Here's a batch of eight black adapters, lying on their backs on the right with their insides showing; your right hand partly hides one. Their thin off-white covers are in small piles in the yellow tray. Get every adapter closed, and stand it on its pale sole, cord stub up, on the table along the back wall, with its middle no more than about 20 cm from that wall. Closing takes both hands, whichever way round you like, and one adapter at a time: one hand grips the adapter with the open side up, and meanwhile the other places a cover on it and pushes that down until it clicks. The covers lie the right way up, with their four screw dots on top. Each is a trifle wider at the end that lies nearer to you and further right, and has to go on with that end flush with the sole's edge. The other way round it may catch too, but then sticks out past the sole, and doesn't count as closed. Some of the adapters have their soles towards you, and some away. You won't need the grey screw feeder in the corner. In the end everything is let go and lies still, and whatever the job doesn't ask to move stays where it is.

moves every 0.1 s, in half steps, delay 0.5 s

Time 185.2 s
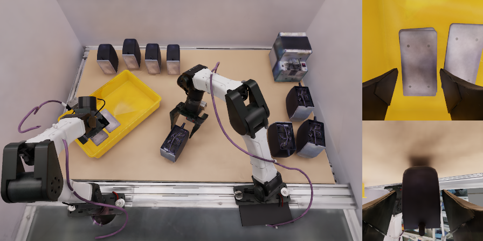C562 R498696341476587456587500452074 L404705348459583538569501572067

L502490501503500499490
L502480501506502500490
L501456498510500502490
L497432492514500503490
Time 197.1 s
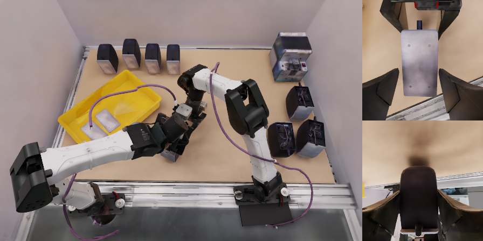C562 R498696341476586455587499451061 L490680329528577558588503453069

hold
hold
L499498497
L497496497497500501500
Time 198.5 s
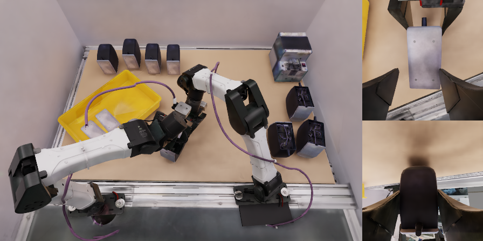C562 R498695341478587457587498451061 L485674329524579557588507453069

R557336611593492473490 L340572533486406497500
R551332609596490476490 L341566535490400492500
R542324610595484482490 L342560538494398489500
R535318617598482488490 L344560539496398490500
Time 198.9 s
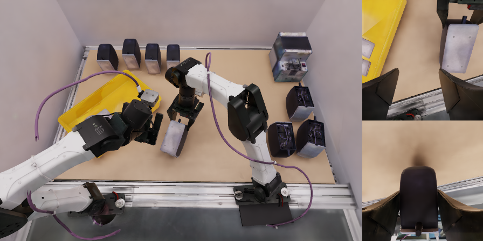C562 R498687347496599484591497459061 L465664332519575564595502469069

R533314643593476499490 L351566543497402490500
R534308667592472507490 L357570546500406489500
R543312692587470514490 L387576539504426491500
R557316711584470512490 L416578533507442492500
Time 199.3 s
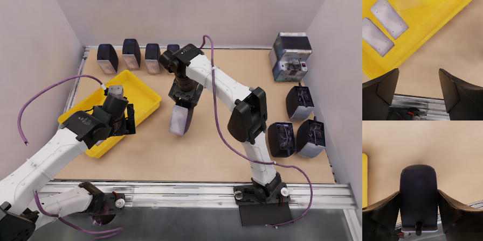C562 R503676366513596525593497463061 L439672338489579560599502514069

R567308725590472513490 L457586517507466494500
R560300731594470512490 L480590507506480496500
R534286727610470516490 L490578494501488498500
R508270725625472520490 L495564485498492499500
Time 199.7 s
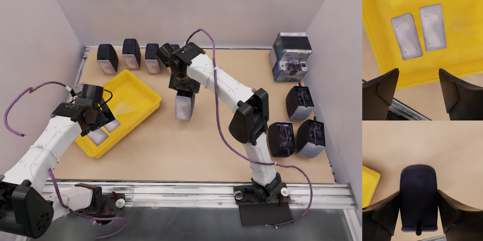C562 R504670380513586550597498478061 L415680345465582546580501560069

R490278690634474522490 L496538490500492500500
R485284660637478523490 L495526491501492498500
R484324625617484521490 L495520491501492498500
R492348605601488521490 L496520490501492498500
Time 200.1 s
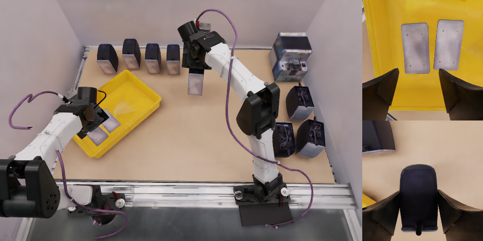C562 R516664407506574567599500490061 L408692347459583539569501572069

R498342585589494521490 L494520487500492500500
R504334575577498522490 L494520487498492499500
R509308568572502525490 L494516487498494499500
R509284562571504527490 L496508494
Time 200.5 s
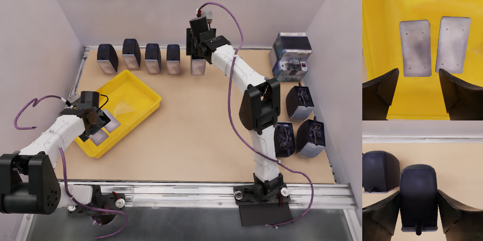C562 R517665427497555584600502503061 L408696346459583538569501572069

R509270562572506529490 L497504497
R508268559572506529490
R509272558570506528490
R510276556569506528490
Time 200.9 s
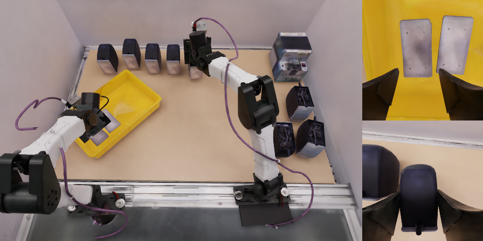C562 R515679430492550586599498510061 L408698345458583537568501574069

R510280551567504527490
R505288547563504525490
R496296537561502525490
R486308529557500525490
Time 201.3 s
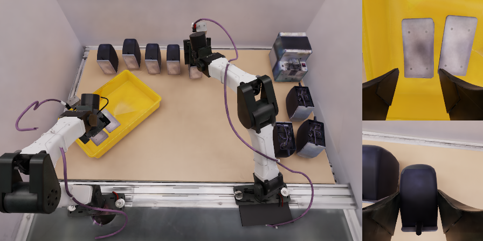C562 R515678432491548587599499510061 L408698345458583537566500575069

R481330520551500523490
R484366519542500519490
R486412518531500515490
R489462517520500510490
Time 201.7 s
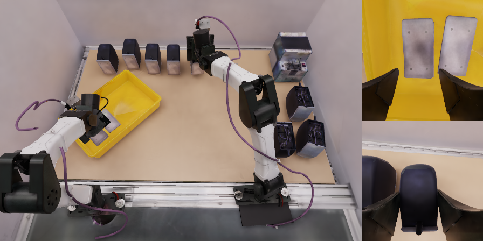C562 R518674435493543590600499509061 L408698345458583537566500575069

R488500513509500506490
R490520509
R491524507
R491522507
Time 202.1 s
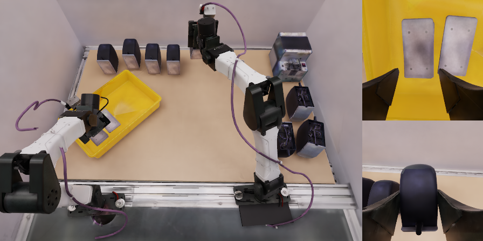C562 R518651438491524597600505508061 L407698345458583537566500575069

R491522507
R491520507
R493520508
R494520509
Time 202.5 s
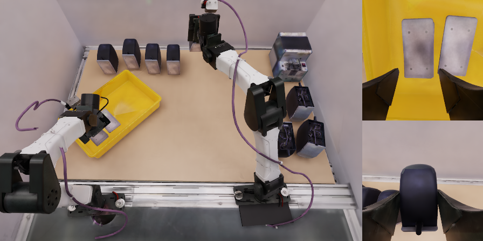C562 R518648439491520598599507508061 L407698345458583537566500575069

R496518509
R497510507
R498496506
R499482504507500505490
R500474504509500506490
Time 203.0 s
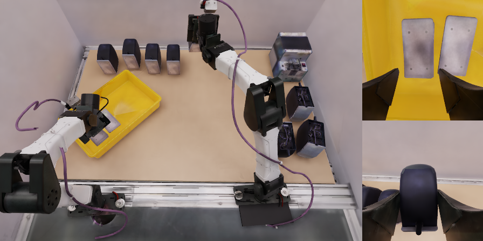C562 R517649439491521597599506508061 L407698345458583537566500575069

R502498501498498499490 L496502509503500499500
R503524499487496495490 L493504519504502500500
R507560505472496489490 L483514526
R510590508460494482490 L477526532504502500500
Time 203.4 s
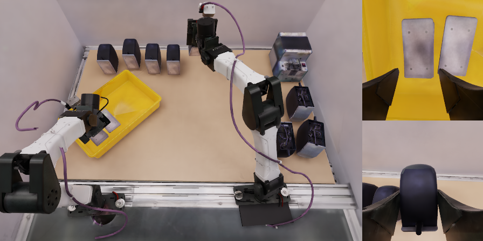C562 R517654439491524597600505508061 L407698345458583537566500575069

R506594522460496482490 L481534525501502498500
R511584526467496485490 L488536519499502497500
R514558523480498490490 L499528513
R515530521495500496490 L505522509500504496500
R514514514 L508516507500504496500
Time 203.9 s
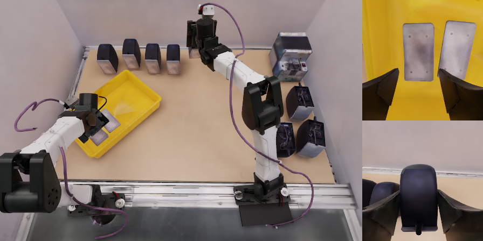C562 R516658439490529595600504509061 L405699347457582538565499576069

R510506513506500500490 L508510507500504496500
R509510510 L507508509500504496500
R510524506503500499490 L508508507500504496500
R513526499498500495490 L508508507500504496500
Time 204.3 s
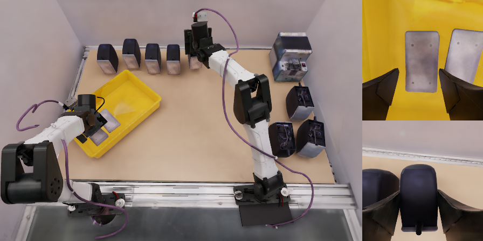C562 R516675442491546588599499511061 L402703347455582536564501577069

R514522497496500494490 L508506507500504496500
R519552486484500491490 L508506507
R522592472471498486490 L506502507
R526614463464498483523 L504500506
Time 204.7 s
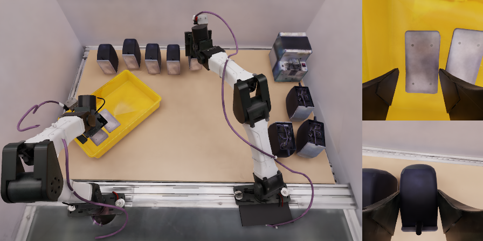C562 R516678442491544589599500511061 L402704347455582536564501577069

R529636454458498481523 L502498505
R530642452454498479521 L500496504
R533662440448498475500 L499496504
R534652436446498474500 L499496504
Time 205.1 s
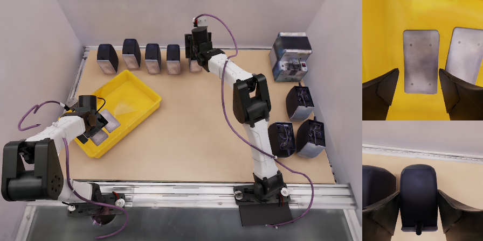C562 R516679442491545589599500511061 L403705348457583536565501576069

R533638434448498475500 L499496504
R533600425453500477500 L499496502
R534562417457500478500 L499496502
R534514395464502481500 L499496502
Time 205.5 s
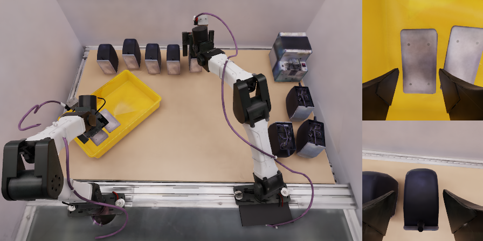C562 R515677444490541591599501510083 L403705348458583536566500575069

R535466381472502484500 L499496502
R541460355469502485500 L499496502
R542474342465500486500 L499496502
R569540329447502483500
R593604324429504478500 L499498502
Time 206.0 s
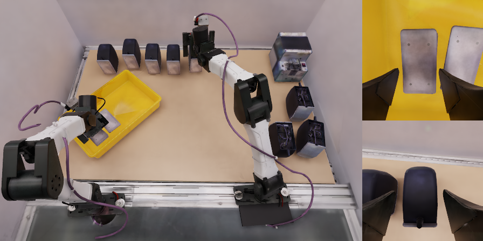C562 R516674442490541591599501510083 L403705348458583536566501575069

R617666316412504473500
R628694310402504471500
R643700305397504471500
R644690299398504476500
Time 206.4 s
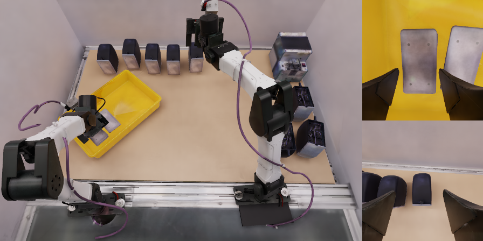C562 R519642426488527595599506510083 L403705348458583536566500575069

R637680290397502478500
R631674283397500482500
R626672279395498483500
R626672273394496485500
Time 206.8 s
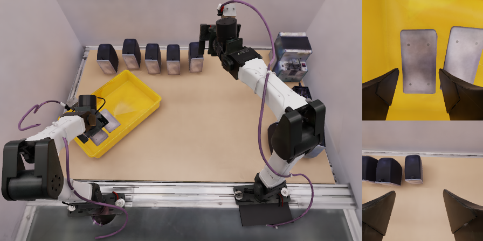C562 R531643408491539592600506507083 L403705348458583536566500575069

R621666269391494486500
R617660263392492491500
R609650261392490495500
R604646257392490500500
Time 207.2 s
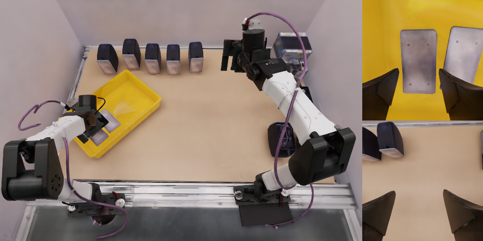C562 R553649387497557582600506500083 L403705348458583536566500575069

R591638265396490506500
R578630270399492511500
R547616303409494517500
R517604334420494522500
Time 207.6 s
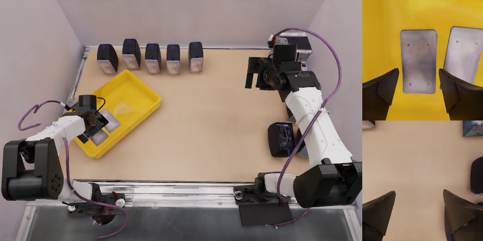C562 R575655368504571571600501493083 L403705348458583536566500575069

R480594367429490525500
R458588384436488530500
R448584393438490531500
R448582395440492532500
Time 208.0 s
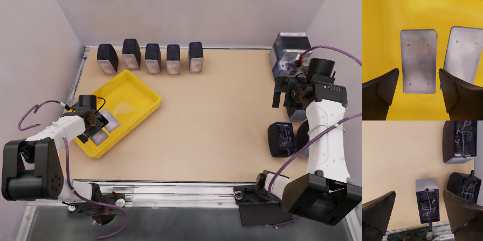C562 R594661351513581557599494486083 L403705348458583536566500575069

R447582397440494532500
R447582397440494532500
R450574400442496531500
R454558410450496527500
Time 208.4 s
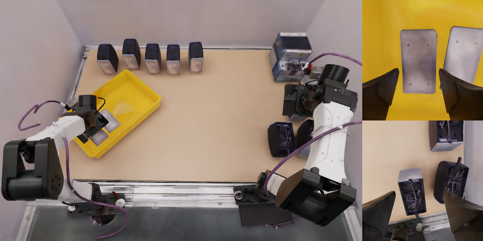C562 R601663345516584552598490486083 L403705348458583536566500575069

R459538419459498522500
R464524429465500518500
R469516438471500514500
R472514446475500514500
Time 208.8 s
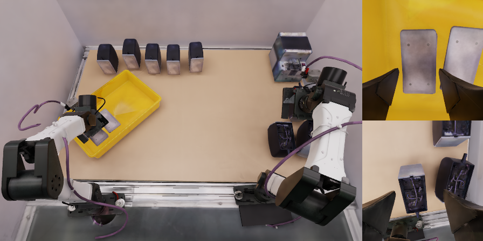C562 R599668342512588545599493489083 L403705348458583536566500575069

R477510454478500511500
R481506462484500508500
R486504471487502506500
R491502479492502503500
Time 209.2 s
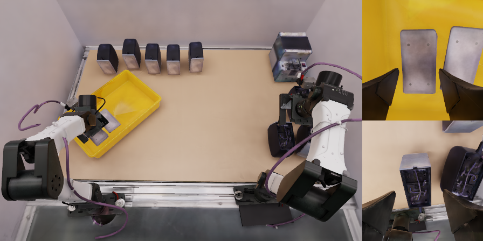C562 R597671339507592538599496490083 L403705348458583536566500575069

R494500487
R498500495
hold
hold
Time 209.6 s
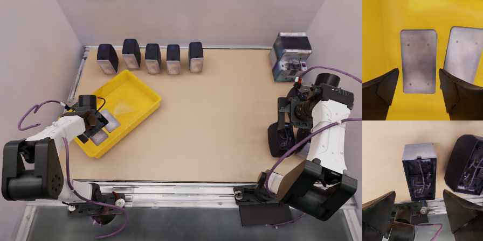C562 R595672334503595532600499491083 L403705348458583536566500575069

hold
hold
hold
hold
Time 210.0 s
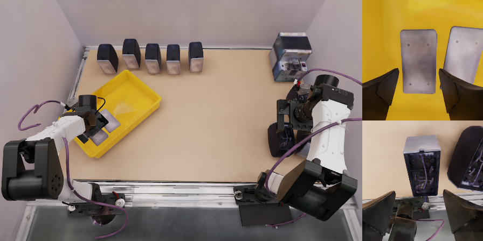C562 R594673332502596528600501491083 L403705348458583536566500575069

hold
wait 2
R507506509503496499500 L501502503
R510510517505492498500 L500504504
R516526524506488496500 L501508503
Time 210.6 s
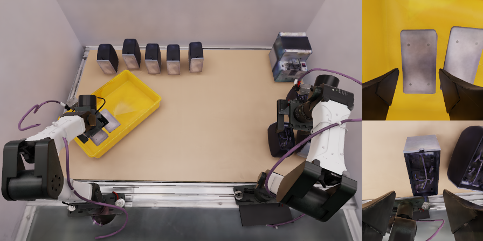C562 R594672332502596529600501490083 L403705348458583536566500576069

R521540528506484496500 L500510500
R520556525503486497500 L500512500
R516566524503488499500 L501512498
R510566517503490499500 L501512496
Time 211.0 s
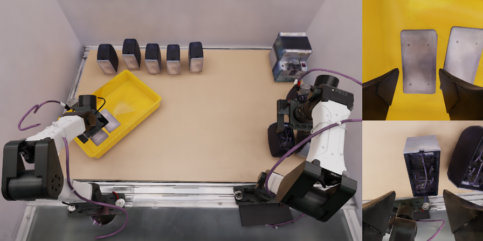C562 R594673332502596529600501490083 L403705348458583536566500576069

R506564513502492501500 L500514494
R501548507502494501500 L500514494
R500536504499494502500 L501514492
R500520504501494503500 L501512492
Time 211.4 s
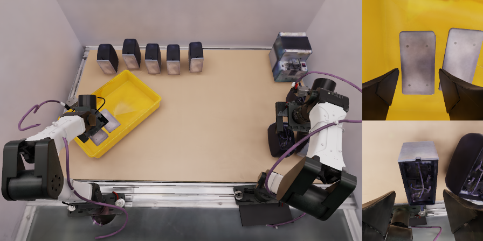C562 R596680334503595530600499494083 L403705349458582538566499576069

R501510507501494503500 L501510492
R500506506501494503500 L501508492
R500506504499494502500 L501508492
R499506502499494504500 L501506492
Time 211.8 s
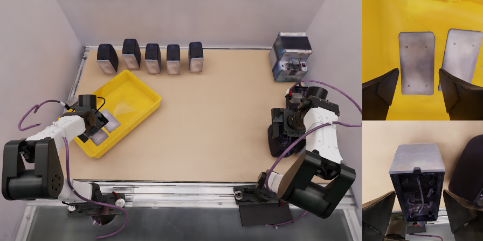C562 R596689333502596528600499494083 L403705349458582537566499576069

R499506502499494504500 L500504494
R499504502
hold
hold
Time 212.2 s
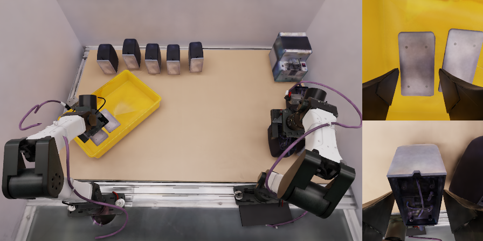C562 R596690334502596529600499495083 L403706349458583537566500576069

hold
hold
hold
R502498501501502498460
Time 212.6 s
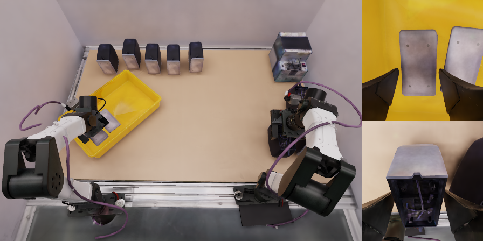C562 R596690334501596528600500496083 L403706348458583536566500576069

R502498501501502498460
R502498501500500500469
R499498502500500500480
R499498502500502500480
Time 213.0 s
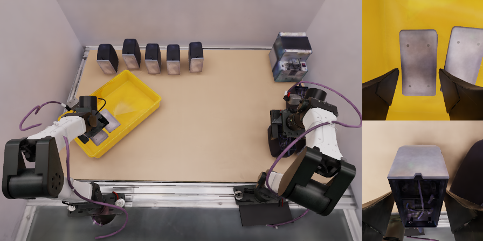C562 R596690334500596529600501498083 L403706348458583536566500576069

R499498502500502500480
R499476502503500499490
R499454504
R487420506505490498490
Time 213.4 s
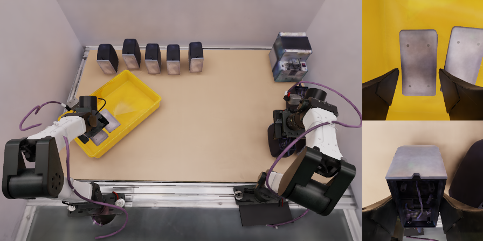C562 R596690334500596529600500498062 L403706348458583536566500576069

R479384509510482497490
R446386517513454494490
R409404517514428493490
R362440505509400493490
R337460492502386494490
R330468488502380494490
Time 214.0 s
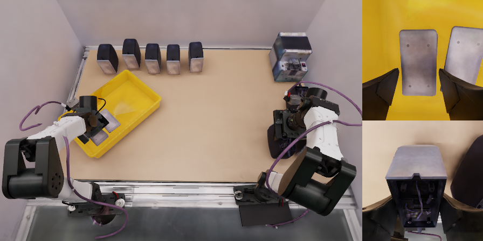C562 R595686332498597525600502499062 L403706348458583536566500576069

R333470491504380495490
R338470495507380494490
R338470500507380492490
R338472500509378493490
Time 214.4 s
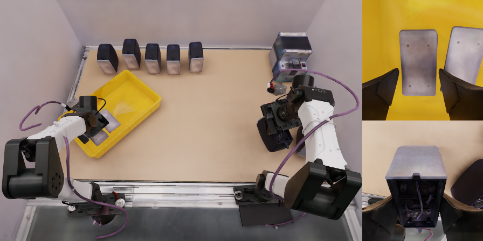C562 R577678335489597523591500542062 L403706348458583536566500576069

R341470498510376491490
R346468498512376492490
R345466500512374492490
R352472498512376492490
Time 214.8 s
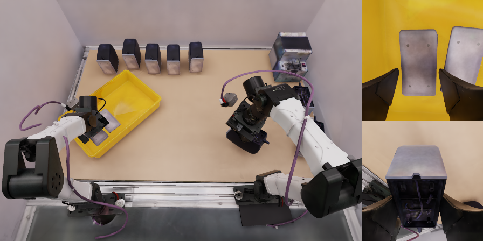C562 R550678332481598509546501589062 L403706348458583536566500576069

R357476496513378490490
R377484496512392492490
R392488495511406494490
R422496496510428496490
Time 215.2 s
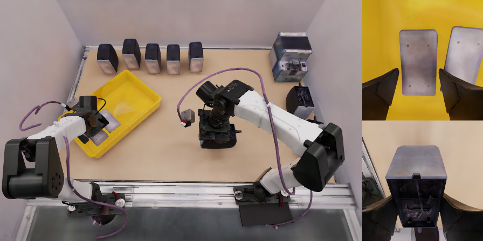C562 R527678331483598497492501600062 L403706348458583536566500576069

R443500497508444497490
R473498498508464497490
R489492500506478496490
R497478503507486499490
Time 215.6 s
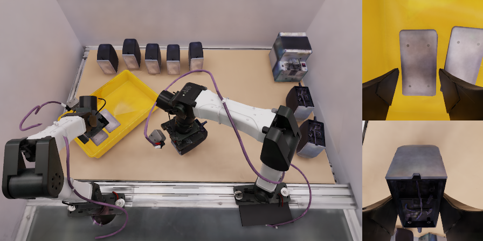C562 R499681330490599490434501576062 L403706348458583536566500576069

R499470504508492501490
R499466504509494504490
R499462504509494504490
R499462504509494504490
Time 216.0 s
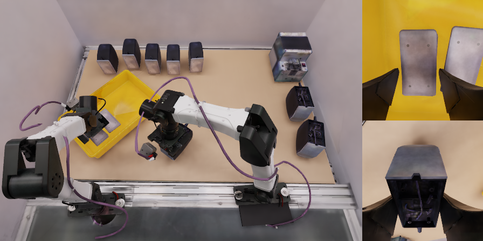C562 R492687328496599487420505560062 L403706348458583536566500576069

R499462504509494504490
R499464502507496503490
R502470501506498502490
R506476500
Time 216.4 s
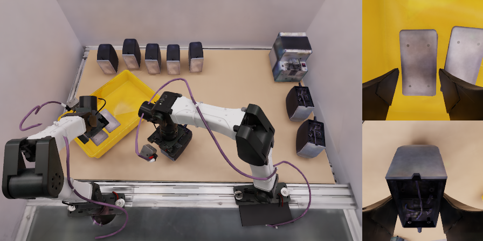C562 R492687329497599486420506559062 L403706348458583536566500576069

R509482499
R506484500
R502486501
R499492502
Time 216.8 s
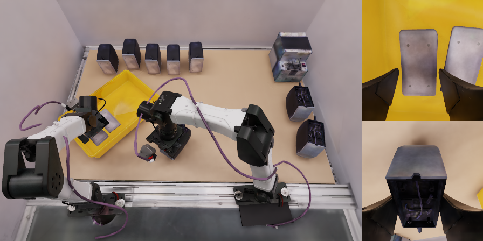C562 R491685329496599489418503557062 L403706348458583536566500576069

hold
R497504501
R497504501
R497504501
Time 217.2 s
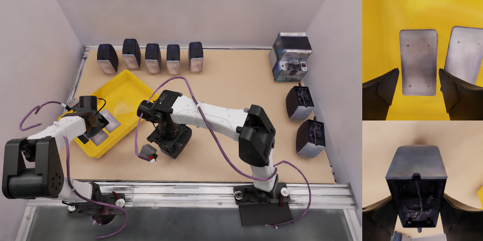C562 R492683329497599490418503557062 L403706348458583536566500576069

R492510503501500503490 L502500501500500500471
R489516506502500505490 L500500500500500500471
R487530506 L500500500500500500480
R490542504 L499500502500500500481
R500550500 L501500503500500500481
